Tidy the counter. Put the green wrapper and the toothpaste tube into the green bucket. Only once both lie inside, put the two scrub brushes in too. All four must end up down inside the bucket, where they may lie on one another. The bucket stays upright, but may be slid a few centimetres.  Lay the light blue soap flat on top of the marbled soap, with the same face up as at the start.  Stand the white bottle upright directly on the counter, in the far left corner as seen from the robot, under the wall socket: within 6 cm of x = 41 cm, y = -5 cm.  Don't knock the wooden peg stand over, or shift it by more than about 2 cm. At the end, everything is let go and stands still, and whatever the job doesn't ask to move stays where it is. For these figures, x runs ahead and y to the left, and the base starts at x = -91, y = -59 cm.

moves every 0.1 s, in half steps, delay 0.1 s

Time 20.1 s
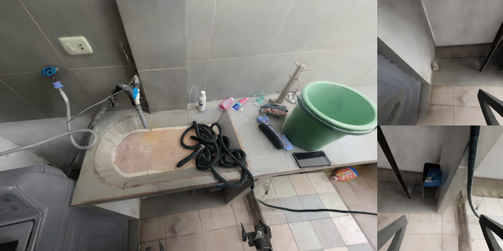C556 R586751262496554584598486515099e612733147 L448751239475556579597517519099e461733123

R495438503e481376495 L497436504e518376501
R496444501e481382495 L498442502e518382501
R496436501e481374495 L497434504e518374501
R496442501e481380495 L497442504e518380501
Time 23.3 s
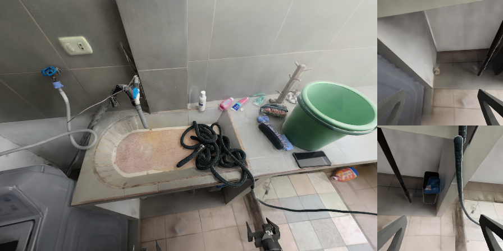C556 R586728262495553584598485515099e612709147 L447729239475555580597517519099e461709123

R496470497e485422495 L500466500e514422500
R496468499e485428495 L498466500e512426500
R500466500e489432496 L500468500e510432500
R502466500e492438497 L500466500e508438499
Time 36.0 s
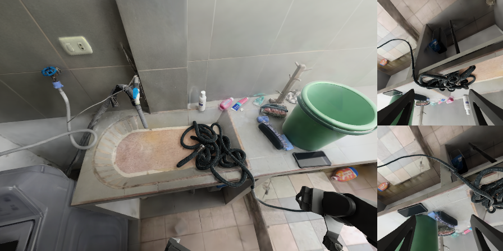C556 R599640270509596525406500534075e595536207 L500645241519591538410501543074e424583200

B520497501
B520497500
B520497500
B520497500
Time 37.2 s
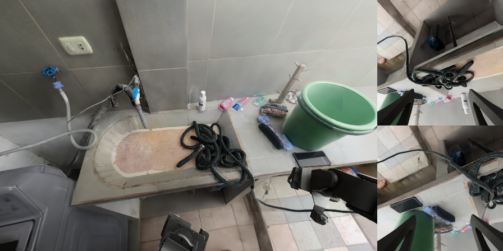C556 R598640285509596525406500534075e594536221 L499645255519591538410501543074e423583215

B520498501
B520497500
B520497500
B520497500
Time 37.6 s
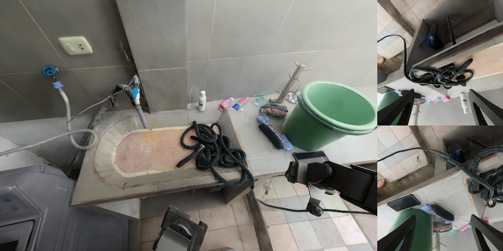C556 R597640290509596525406500534075e593536226 L499645260519591538410501543074e422583220

B520497500
B520497500
B520497500
B520497500
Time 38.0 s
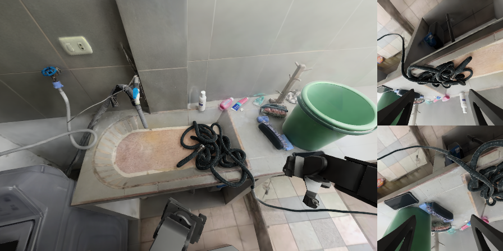C556 R597640295509596525406500534075e593536231 L499645265519591538410501543074e422583225

B520497500
B520497500
B520497500
B521497500
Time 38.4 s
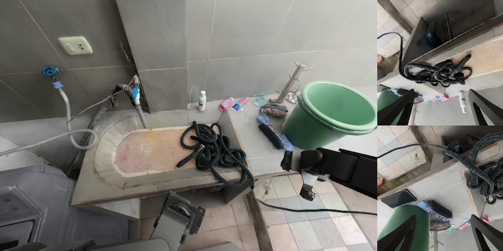C556 R596640299509596525406500534075e593536236 L498645270519591538410501543074e421583230

B521498501
B521498500
B520498500
B520497500
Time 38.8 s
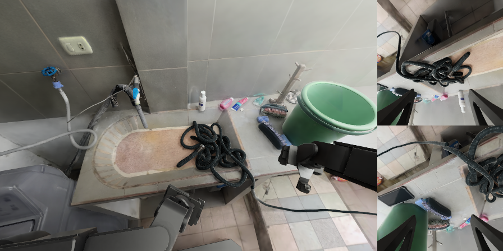C556 R596640304509596525406500534075e592536241 L498645275519591538410501543074e421583235

B520497500
B520497501
B520497501
B520497500
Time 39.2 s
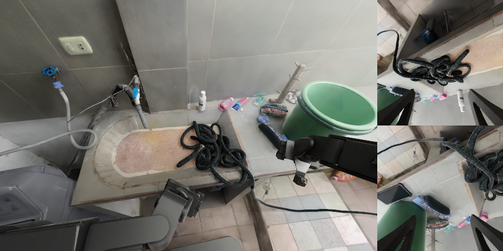C556 R595640309509596525406500534075e592536246 L497645280519591538410501543074e420583239

B520497500
B520497500
B520497500
B520497500
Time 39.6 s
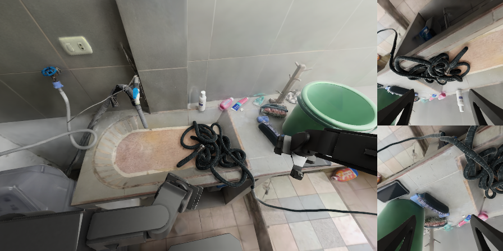C556 R595640314509596525406500534075e591536251 L497645284519591538410501543074e420583244

B520497500
B520497501
B521497501
B521497500
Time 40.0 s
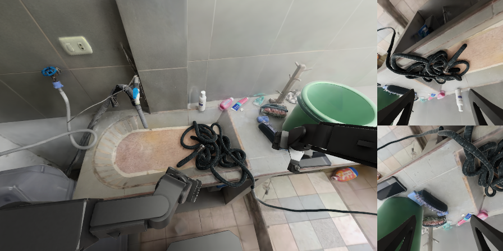C556 R595640319509596525406500534075e591536256 L496645289519591538410501543074e420583249

B521498500
B520498500
B520498500
B520497500
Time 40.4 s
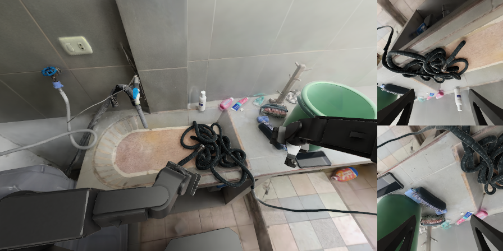C556 R594640324509596525406500534075e591536261 L496645294519591538410501543074e419583254

B520497500
B520497501
B520497501
B520497500
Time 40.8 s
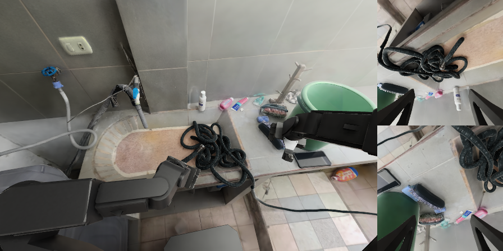C556 R594640329509596525406500534075e590536265 L495645299519591538410501543074e419583259

B520497500
B520497500
B520497500
B520497500
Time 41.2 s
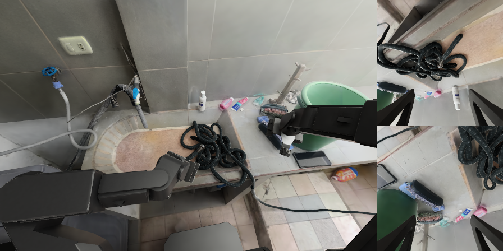C556 R593640334509596525406500534075e590536270 L495645304519591538410501543074e418583264

B520497501
B520497501
B520497500
B521498500
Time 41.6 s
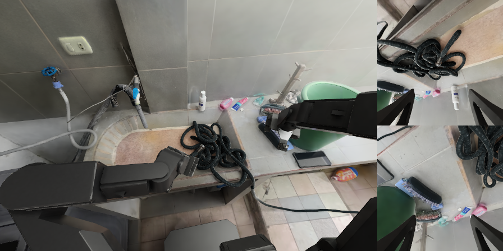C556 R593640339509596525406500534075e589536275 L495645309518591538410501543074e418583268

B521498500
B521498500
B520497500
B520497500
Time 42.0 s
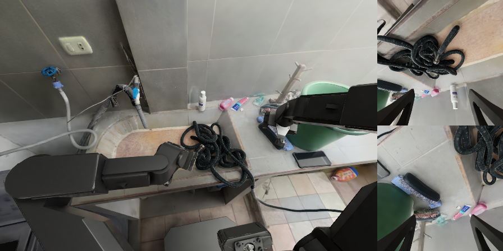C556 R592640344509596525406500534075e589536280 L494645314518591538410501543074e417583273

B520497501
B520497501
B520497500
B520497500
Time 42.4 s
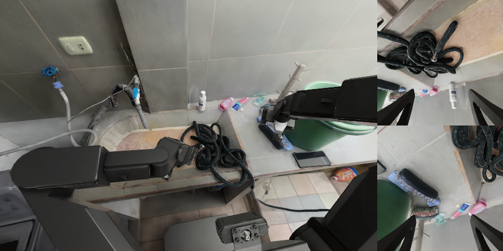C556 R592640349509596525406500534075e588536285 L494645319518591538410501543074e417583278

B520497500
B520497500
B520497500
B520497500
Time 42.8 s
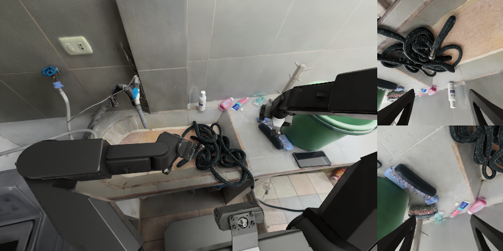C556 R591640353509596525406500534075e588536290 L493645323518591538410501543074e417583283

B520497501
B520498500
B520498500
B520498500
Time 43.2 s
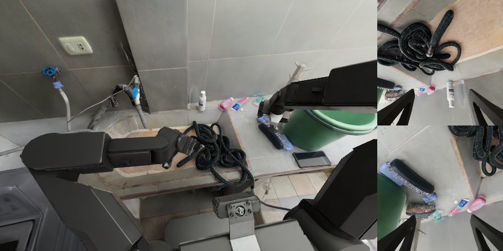C556 R591640358509596525406500534075e588536295 L493645328518591538410501543074e416583288

B521497501
B521497501
B521497500
B520497500
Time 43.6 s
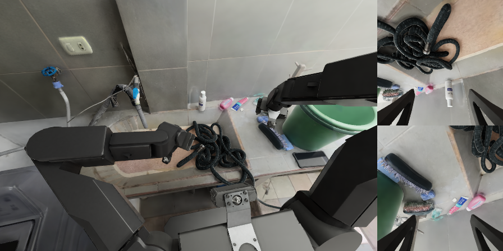C556 R590640363509596525406500534075e587536300 L492645333518591538409501542074e416583293

B520497500
B520497500
B520497500
B520497500
